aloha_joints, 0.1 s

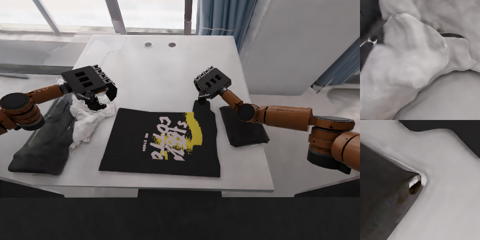R joints 135 -83 21 40 -78 -35 -59, 699 -134 69, 8 -5 -100, -99 7 -8, 46, tips -96 -75 148, -100 -121 152, -78 -140 149, -37 -90 42, -18 -109 36. L joints -67 -30 -91 114 -138 -2 -87, 584 358 155, -8 7 -99, 98 -18 -9, 46, tips -95 75 148, -99 121 153, -77 140 149, -37 91 42, -18 109 36. Torso joints 544. Base. Head 0 58. Camera 100 -1 755, 53 0 -85, 0 -100 0
[-1.175, -0.524, -1.592, 1.997, -2.414, -0.032, -1.521, 0.31, -0.095, 0.075, 0.148, -0.099, 0.121, 0.153, -0.077, 0.140, 0.149, -0.037, 0.091, 0.042, -0.018, 0.109, 0.036, 2.358, -1.449, 0.364, 0.699, -1.356, -0.613, -1.025, 0.31, -0.096, -0.075, 0.148, -0.100, -0.121, 0.152, -0.078, -0.140, 0.149, -0.037, -0.090, 0.042, -0.018, -0.109, 0.036, 0.544, 0.000, 0.000, 0.000, 0.000, 1.012]

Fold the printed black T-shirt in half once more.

[-1.175, -0.517, -1.597, 1.996, -2.376, -0.034, -1.570, 0.30, -0.096, 0.075, 0.148, -0.099, 0.121, 0.153, -0.077, 0.140, 0.149, -0.037, 0.091, 0.042, -0.018, 0.109, 0.035, 2.360, -1.441, 0.356, 0.711, -1.341, -0.615, -1.033, 0.30, -0.097, -0.075, 0.148, -0.100, -0.121, 0.152, -0.078, -0.141, 0.149, -0.037, -0.090, 0.042, -0.019, -0.109, 0.035, 0.540, 0.000, 0.000, 0.000, 0.000, 1.012]
